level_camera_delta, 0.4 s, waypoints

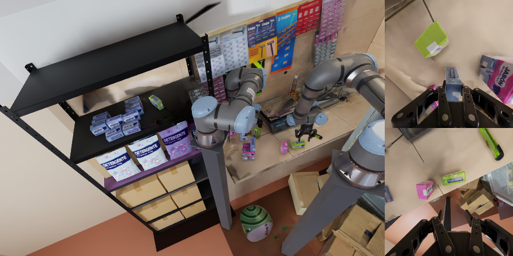R 618 1252 899, -4 97 -25, 99 0 -13, 64. L 227 1326 1101, -24 97 1, -10 -1 -99, 37. Camera 1428, -14 72 68, 98 19 0

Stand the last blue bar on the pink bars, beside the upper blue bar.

R394547565500503500501 L480418523482571474463
